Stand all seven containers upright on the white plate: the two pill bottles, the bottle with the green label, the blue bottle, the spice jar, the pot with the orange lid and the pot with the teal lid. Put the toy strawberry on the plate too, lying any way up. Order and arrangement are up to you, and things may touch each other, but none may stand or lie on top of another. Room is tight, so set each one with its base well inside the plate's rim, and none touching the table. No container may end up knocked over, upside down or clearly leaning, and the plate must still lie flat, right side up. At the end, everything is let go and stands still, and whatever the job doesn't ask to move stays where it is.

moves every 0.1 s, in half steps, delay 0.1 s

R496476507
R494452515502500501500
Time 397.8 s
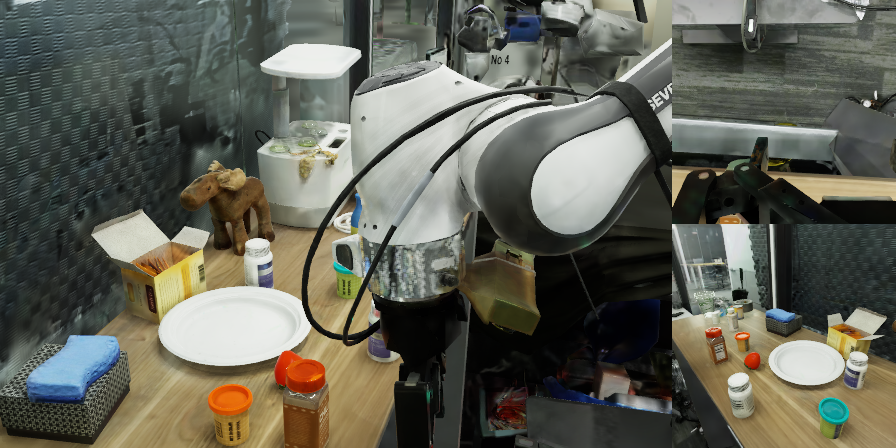C524 R521617382511599490477493403084e625508407

R485408535503502504500
R480370557504502505500
R470348586507504508500
R464342606509504509500
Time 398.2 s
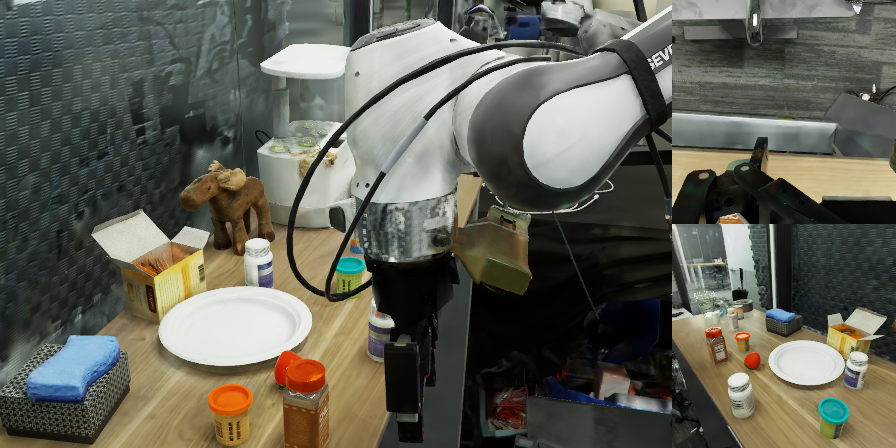C524 R517604387508599491476493403084e627508407

R458358625510504510500
R452372636511504509500
R446394646510504508500
R441408652510504506500
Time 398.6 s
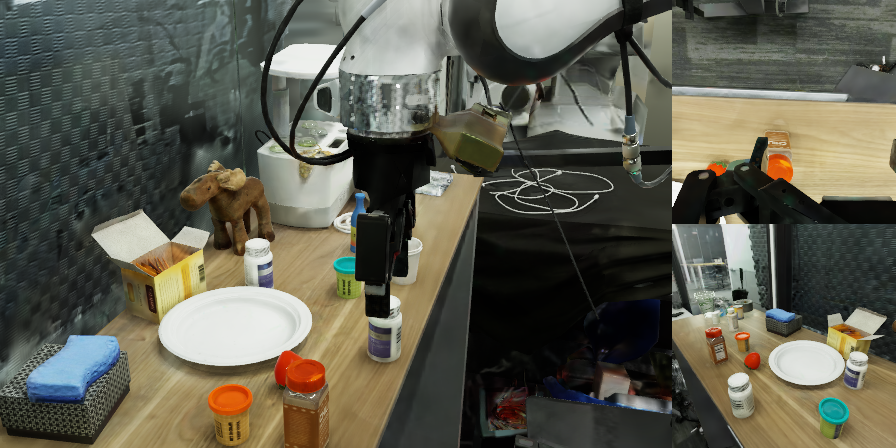C524 R510584406500600495473495404084e630509408

R436422657510504506500
R431432661510502503500
R432442655508502502500
R434446648506502501500
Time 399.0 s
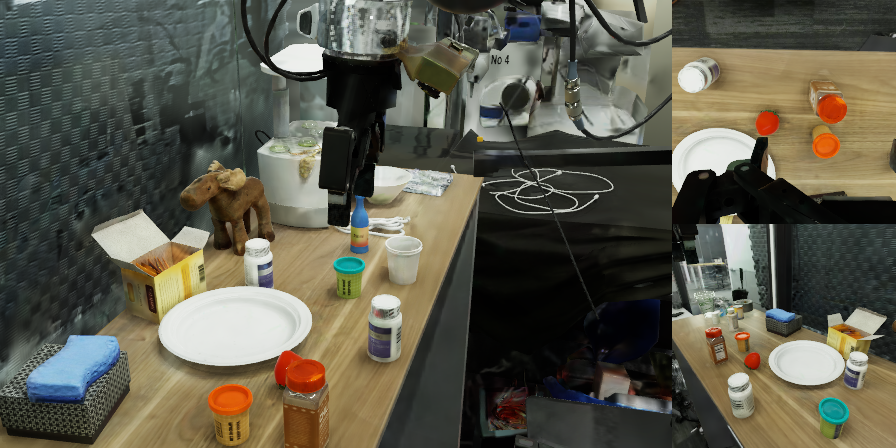C524 R501573429494600499470497405084e624508410

R446456619505500498500
R456464592505500498500
R473476553505498496500
R486484529503498495500
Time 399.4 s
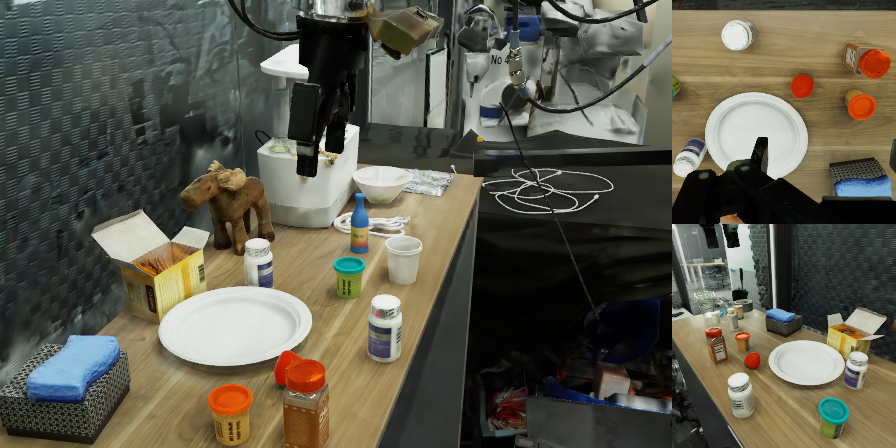C524 R493568444491600501468498405084e617507412

R497490514503498495500
R501490510503498495500
R504492509503498495500
R504492509503498495500
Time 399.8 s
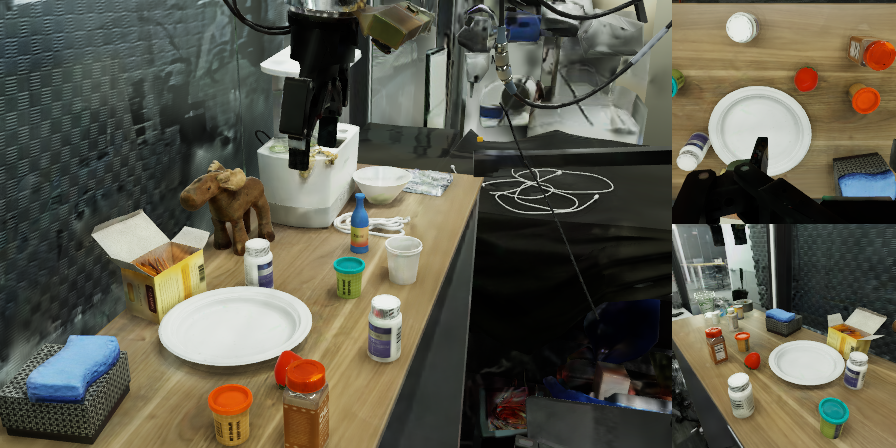C524 R493568445492600501468499405084e614507413

R501494507
R500496504
hold
hold
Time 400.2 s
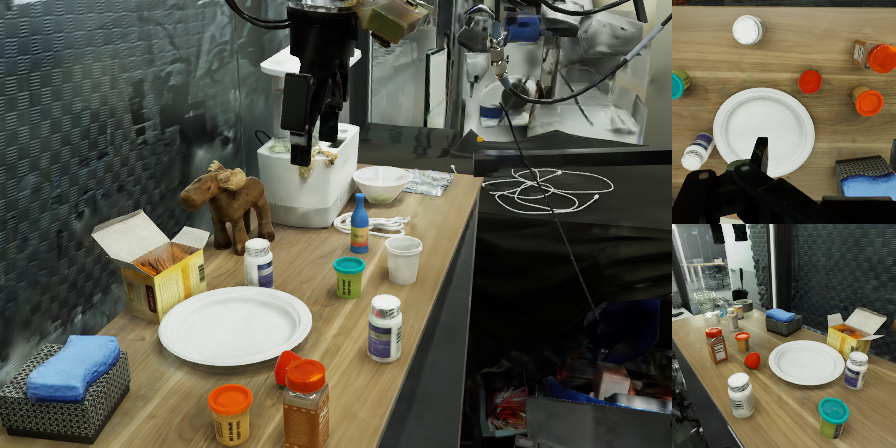C524 R493567446494600502469500405084e614507413

hold
hold
hold
hold
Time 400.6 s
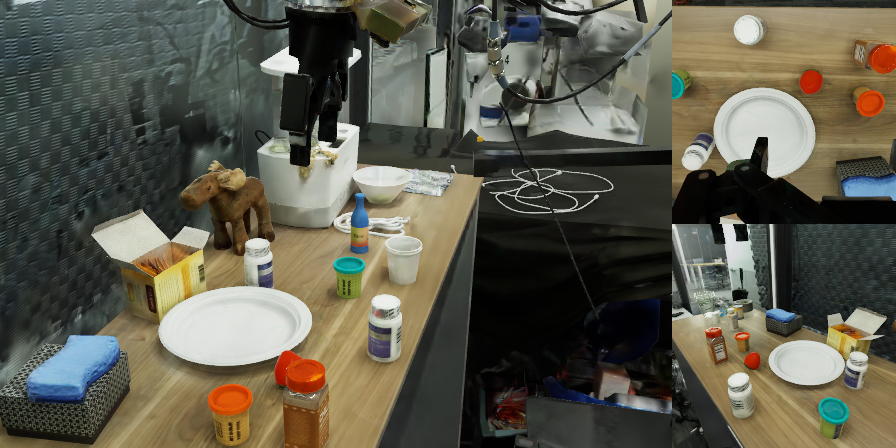C524 R493567446494600502469500405084e613507413

hold
hold
R489518487500500500489
R478534474498500499489
R454566451499500497491
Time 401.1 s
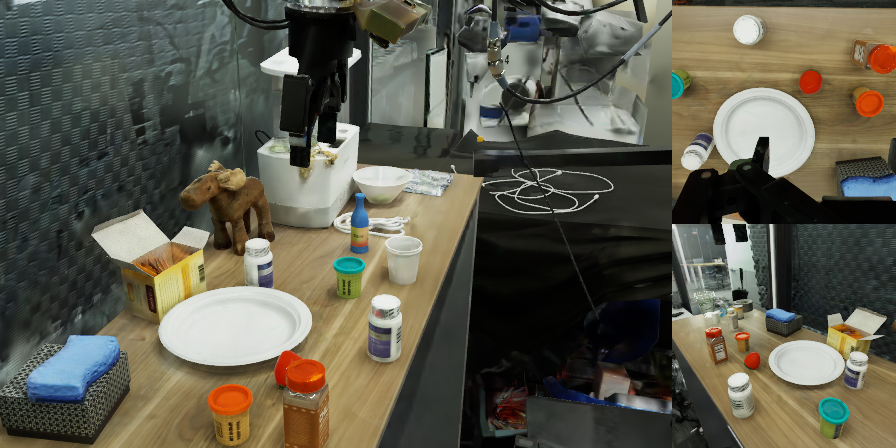C524 R492568445495600502470500405072e611507413

R432594433
R411618417498504499500
R403632407
R406642409497504501500
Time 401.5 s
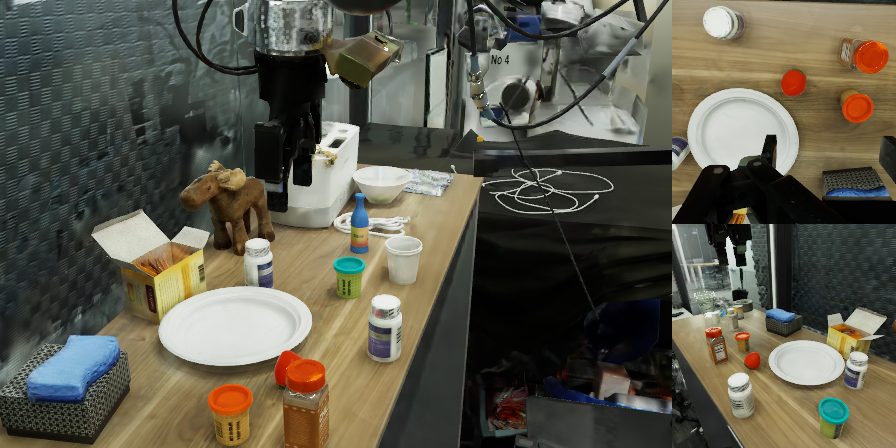C524 R483581435498600502471501404073e603507414

R412648415497504501500
R427656430
R438664443500506500500
R454662459
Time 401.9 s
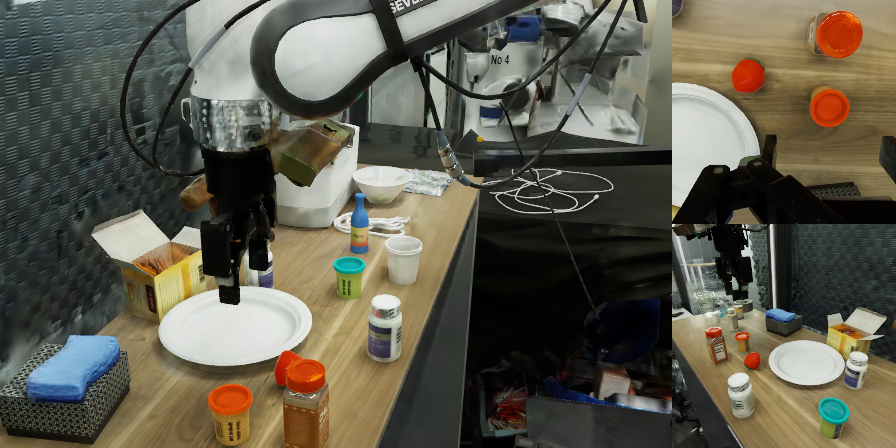C524 R472603423500600500472500404073e590510416

R466658470500506500500
R478628478
R487598486501506503500
R491556491502506505500
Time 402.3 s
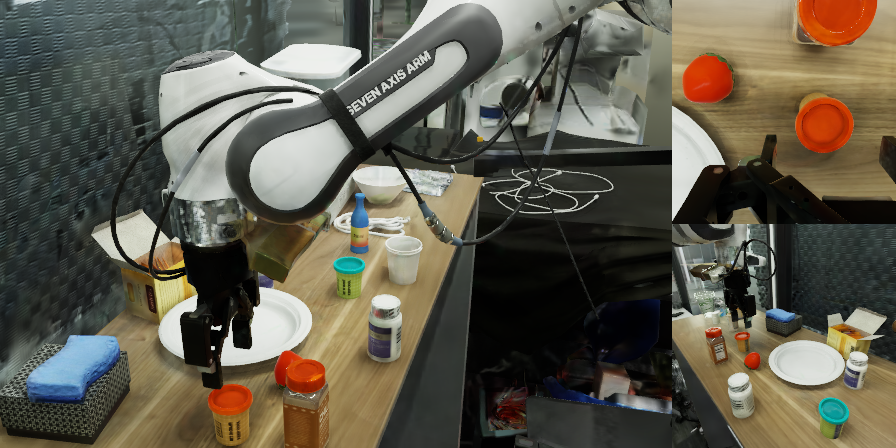C524 R468625420503600499471500404073e579514417

R496526491503504506500
R498506492502504508500
R499500490502504508500
R500502491503504506500
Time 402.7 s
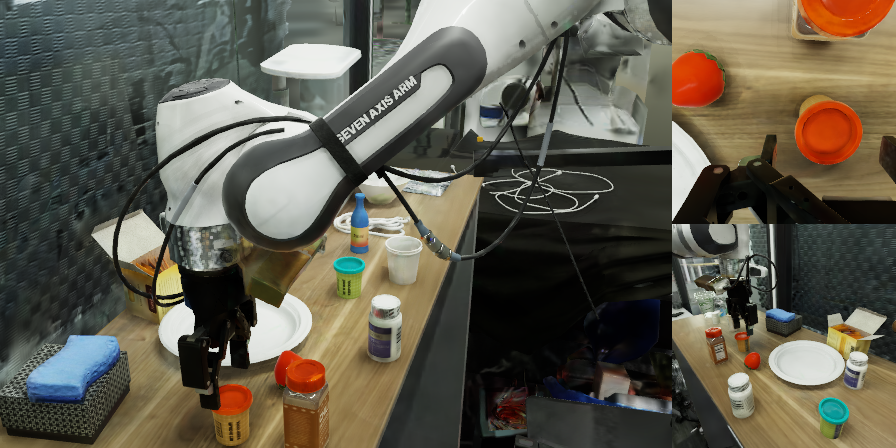C524 R467628420503600499472500404073e577515418

R502502492502504505500
R504502493502504505500
R506500497
R506498501
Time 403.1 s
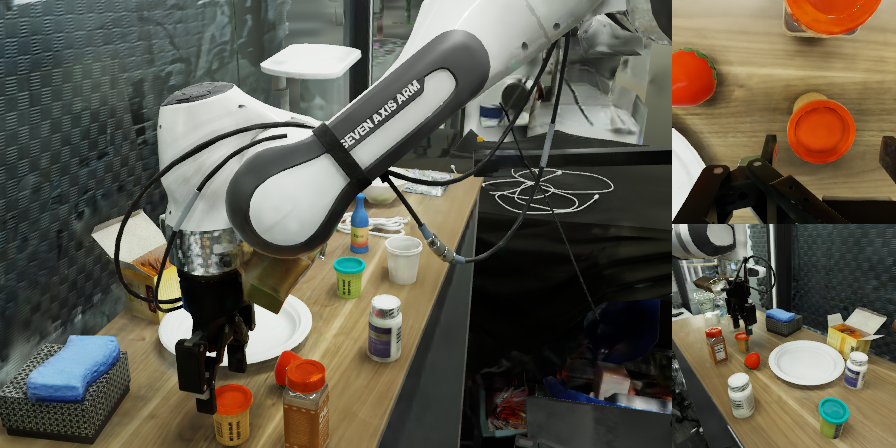C524 R467628419500600499470500405073e577515417

R507496504
R503496504
hold
hold
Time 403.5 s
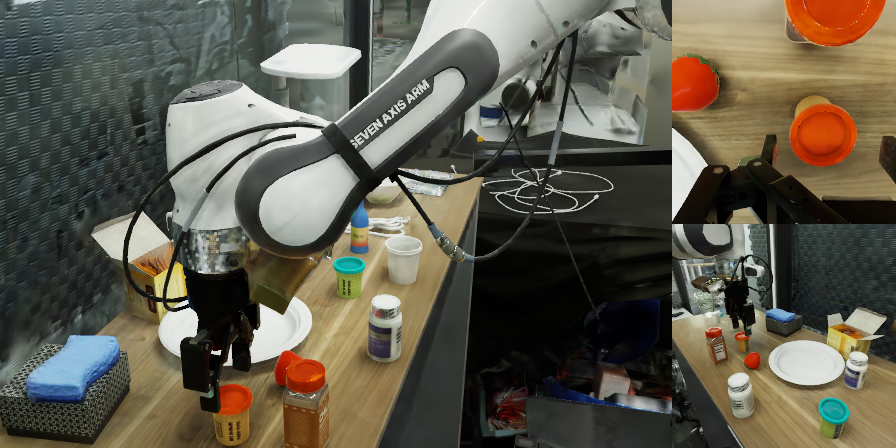C524 R468627419500600500469500405073e578514417

hold
R498504499
R498504499
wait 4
R500514500
R502524501
R502530501
R501530503
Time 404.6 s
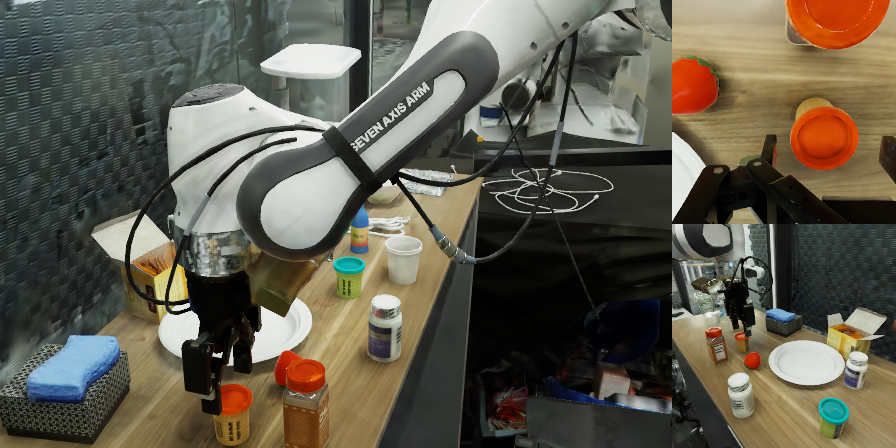C524 R468630419500600500469500405073e578514417

R499520502501500498487
R499510502500500500487
R496502503500500500489
R496500503
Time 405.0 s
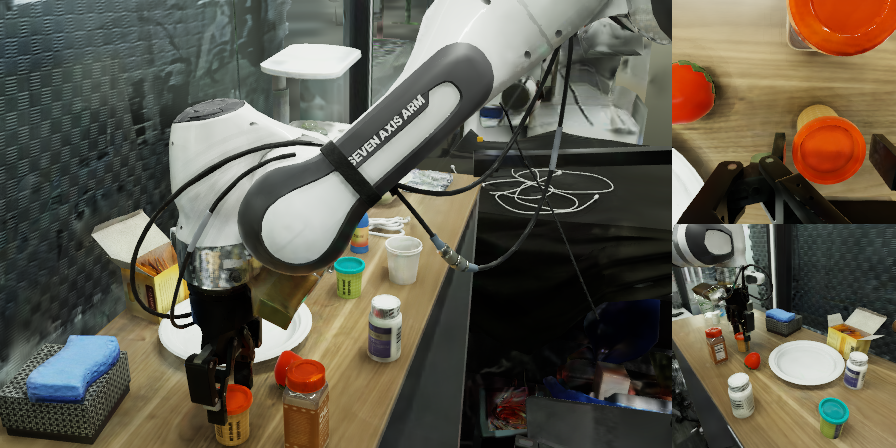C524 R469632419500600500469500405060e577515417

hold
hold
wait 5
R497500501500500500460
R497500501500500500460
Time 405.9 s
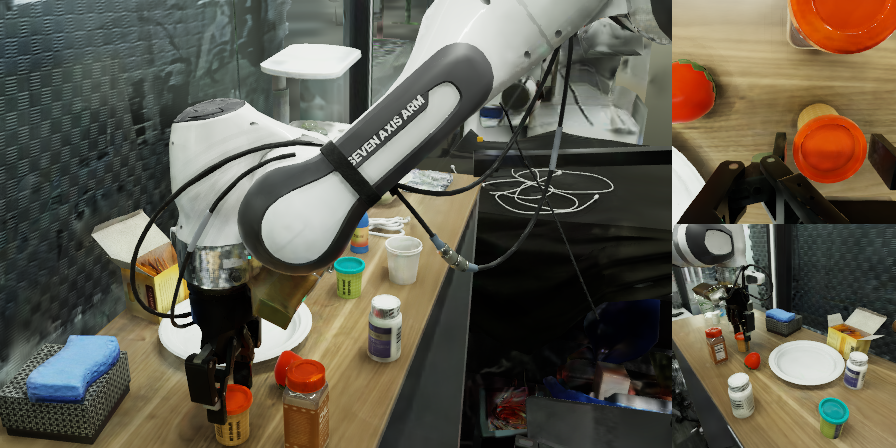C524 R469632419500600500469500405057e577515417

R497500501500500500460
R497500501500500500460
R497500501500500500460
R498500499500500500460
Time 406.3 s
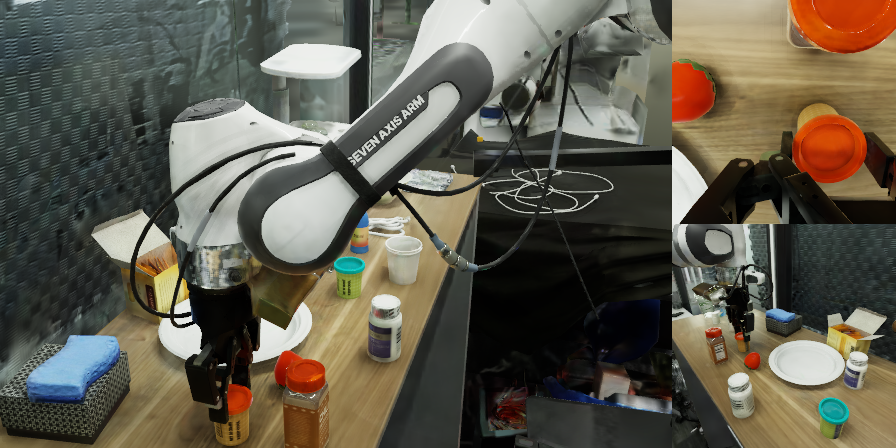C524 R468632419500600500469500405051e577515417

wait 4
R500478500
R500458500
R505424524
R514396544
R527386588
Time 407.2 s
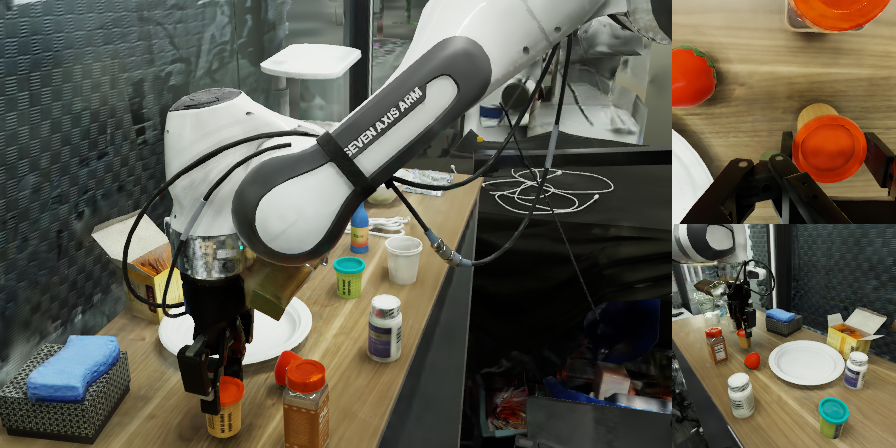C524 R466627421498600500469500405051e578514418

R534390620
R540410641
R544430648496498495490
R542446647496498495490
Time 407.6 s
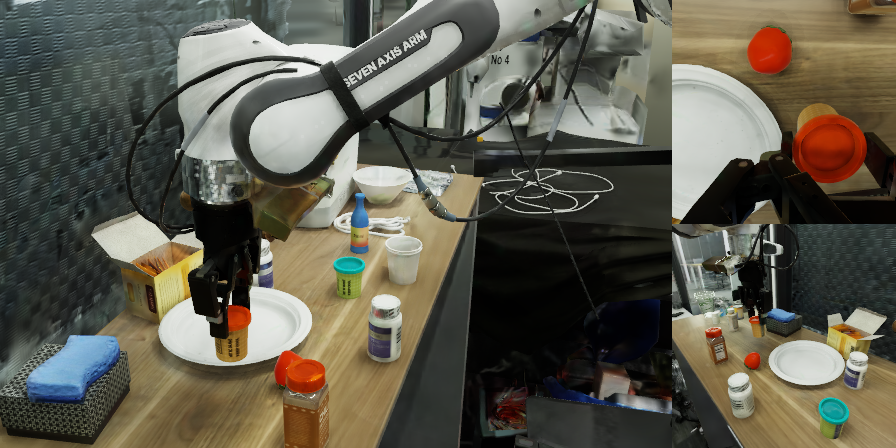C524 R468613443498600503468502405051e583513420

R539454640494496494490
R533462626493496496490
R527468611493496496490
R519488577490496497490
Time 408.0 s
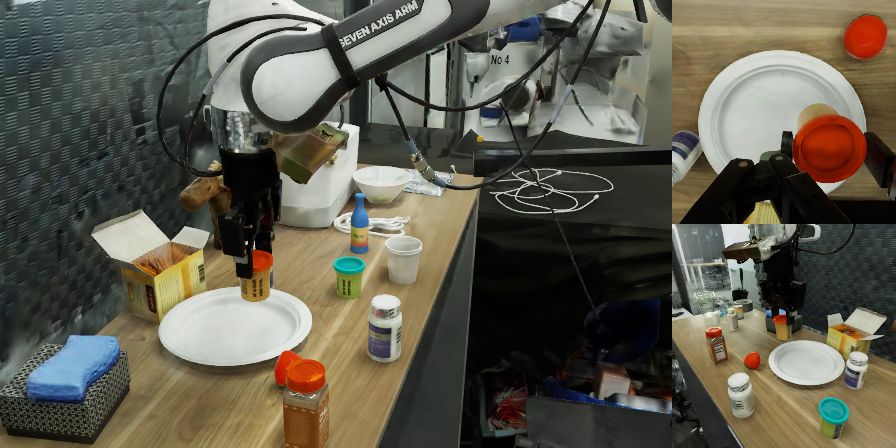C524 R473607466499600504468503405051e584513424

R511504545490496497490
R506508515490496497490
R503504495493496496490
R502498488492496498490
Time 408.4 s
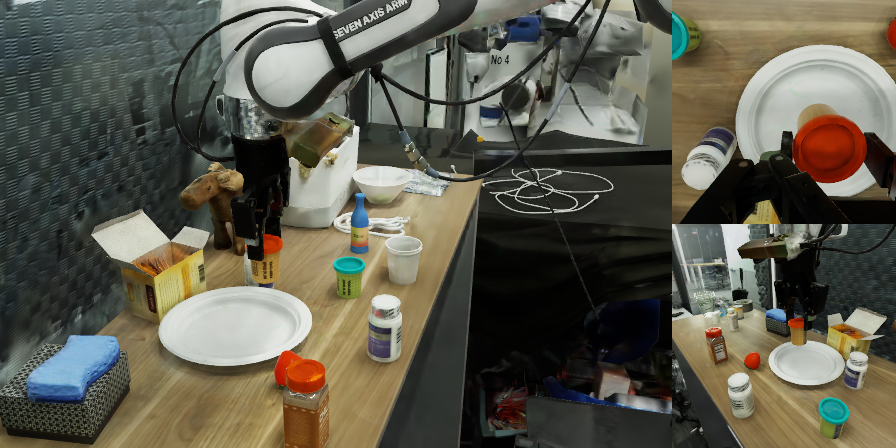C524 R474609474500600503468503405051e583513426

R502492488494498499490
R503490486494498499490
R503490486494498499490
R505492487494498499490
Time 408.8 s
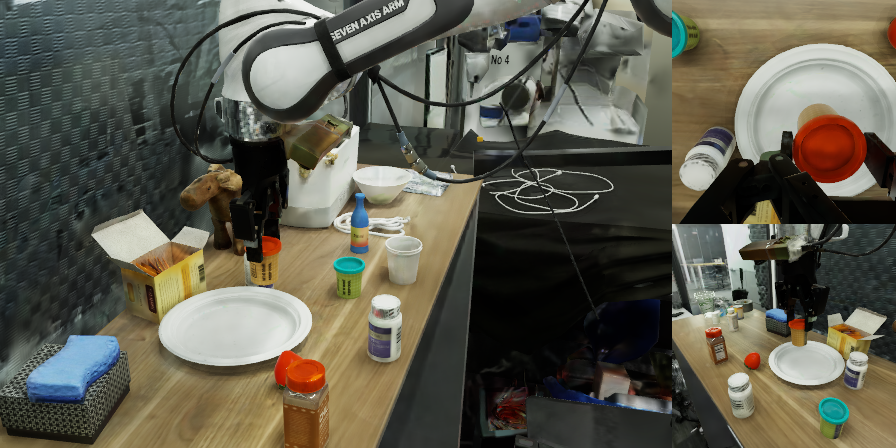C524 R474609473500600502469501405051e582514426

R506494490
R506496494
R505496496
R504498497
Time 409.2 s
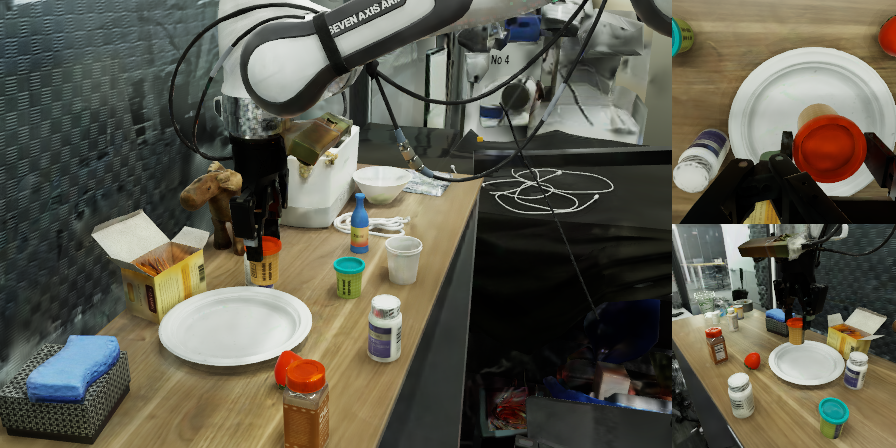C524 R474608472500600500469500405051e582514426

R503498499
R503498499
R504498500
R504498500
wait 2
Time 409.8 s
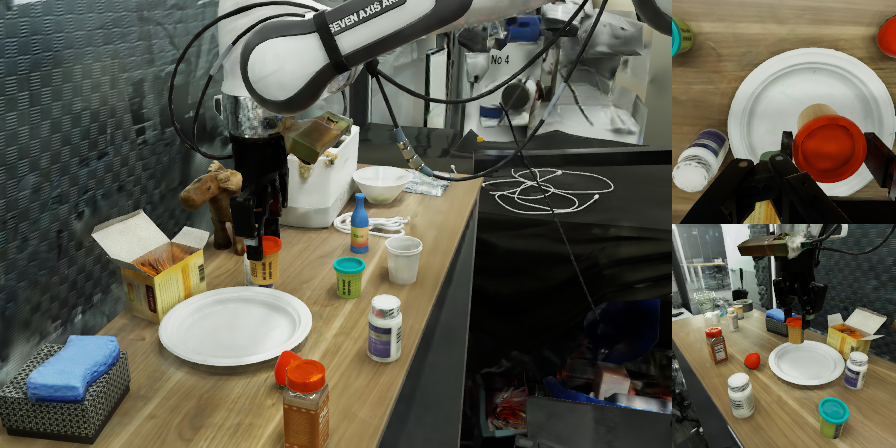C524 R474608472500600500469500405051e583514426

hold
hold
hold
hold
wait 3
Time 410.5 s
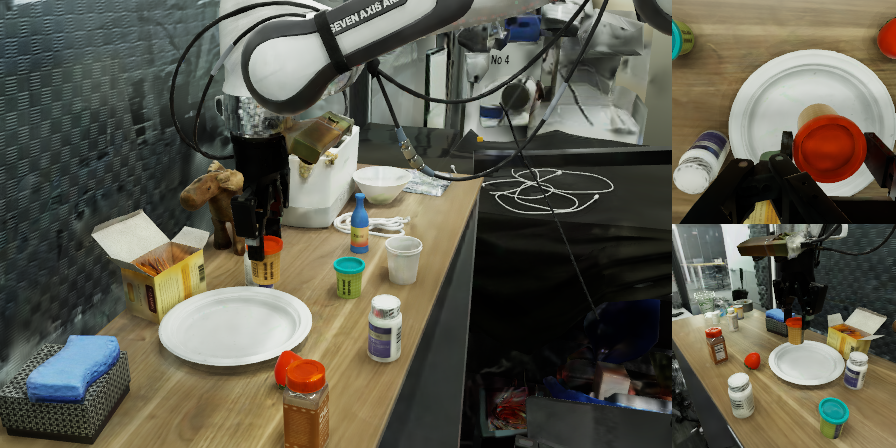C524 R475608472500600500469500405051e583514426

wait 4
R496526500
R495552497
R492580498
R488602500
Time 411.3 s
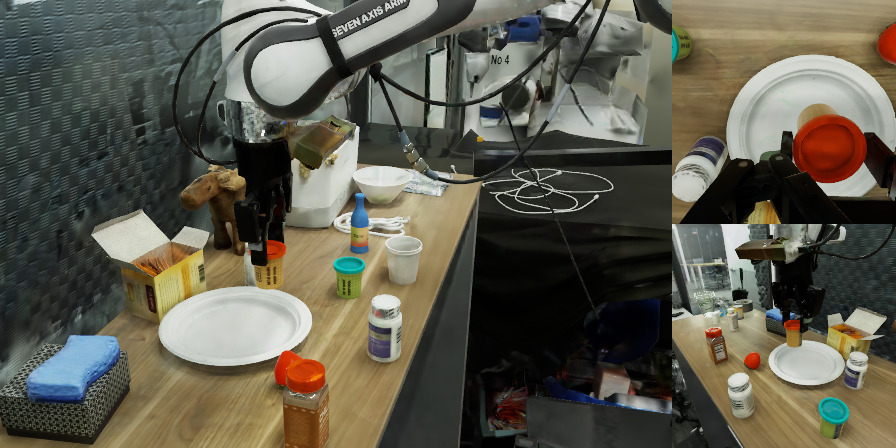C524 R476612471501600499470500405051e582514426

R486606504
R485602506
R488580505
R491558504
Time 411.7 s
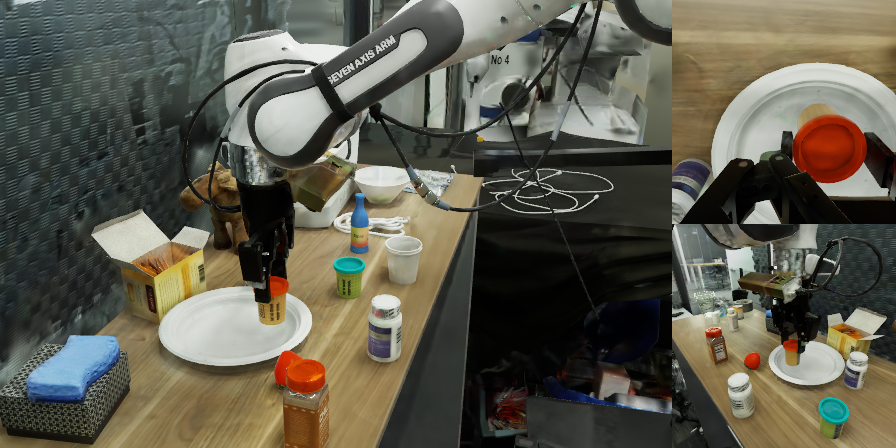C524 R476626471501600499470500405051e579515428

R491534504
R488518505
R485508506
R485506506
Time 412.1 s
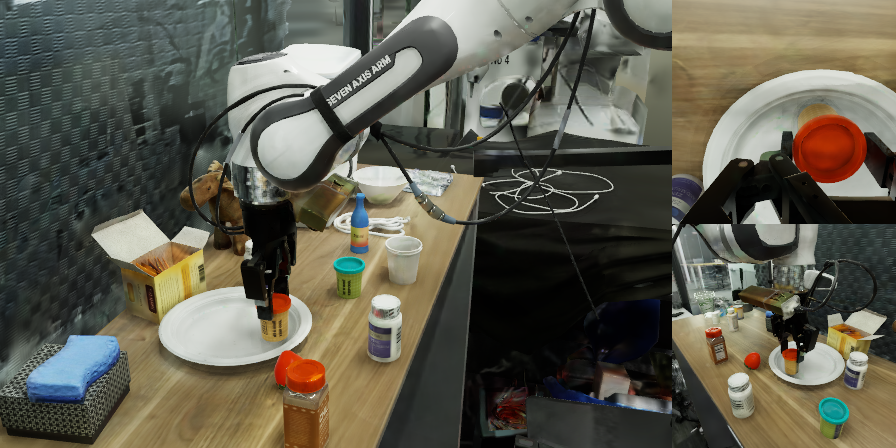C524 R477630470501600499470500405051e578516428

R485506506
R485506506
R488506505
R491508504
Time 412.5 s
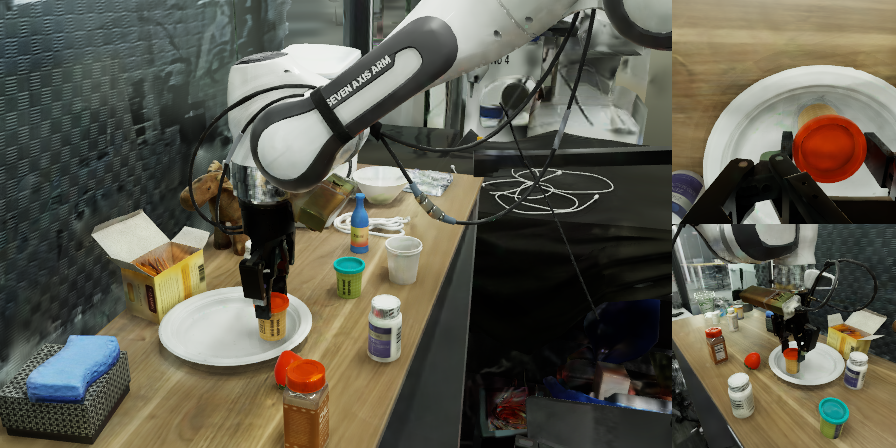C524 R476630471500600500470500405051e578516428

R494506503
R496504503
hold
hold
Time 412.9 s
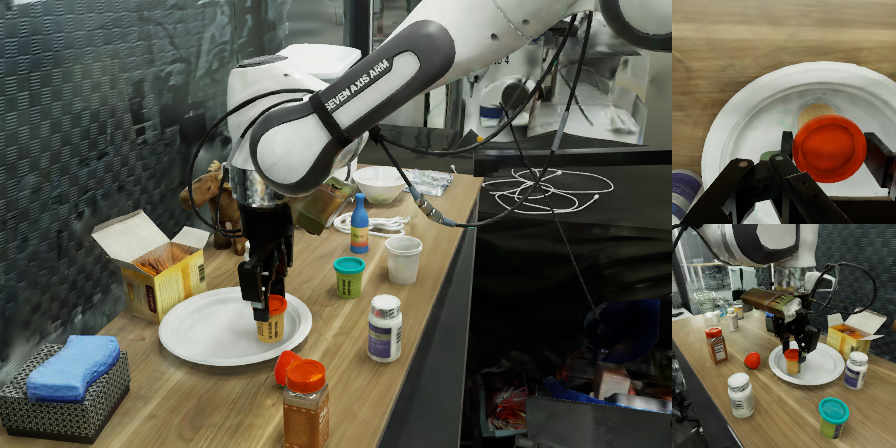C524 R475631471500600500469500405051e577517429

hold
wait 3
R497498501501500498514
R499498502501500498512
R500498500501500498512
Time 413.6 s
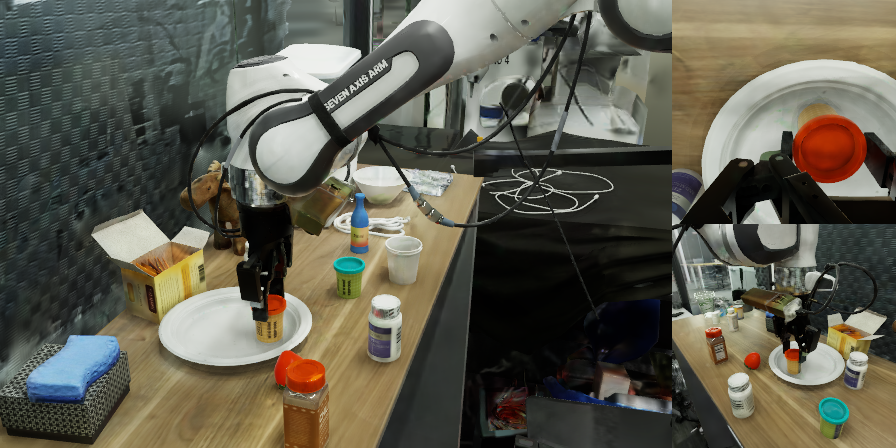C524 R475631471500600500469500405056e577517429

R503498499501498498507
R504500497
R505502498
R505502498
R504500497
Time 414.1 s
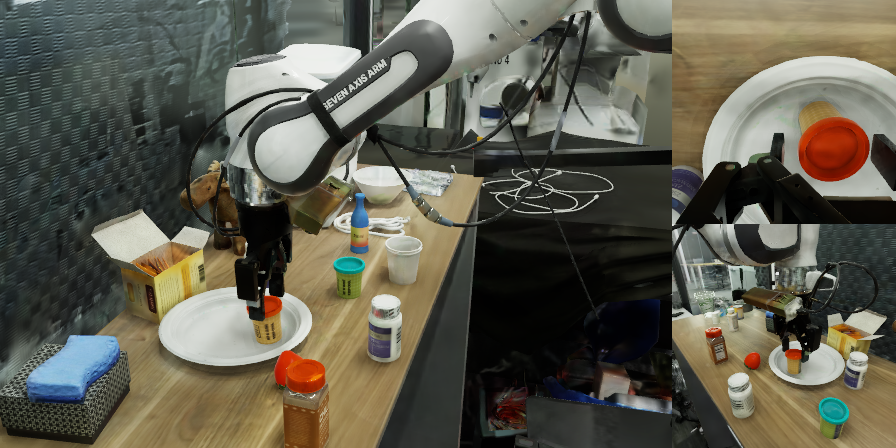C524 R475631472499600500469500405063e577517429

R504500497
R504500497
R504500497
R506476501
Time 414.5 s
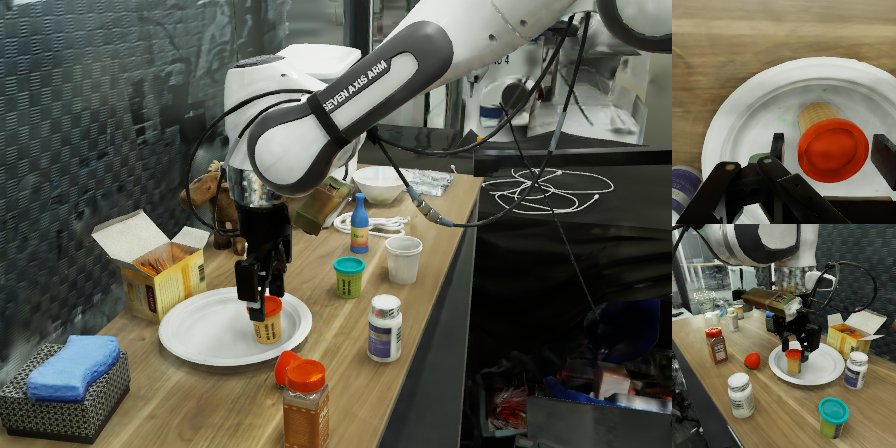C524 R475631471500600500470500405063e577517429

R505454503
R528436532
R552424559
R586438593499500502510
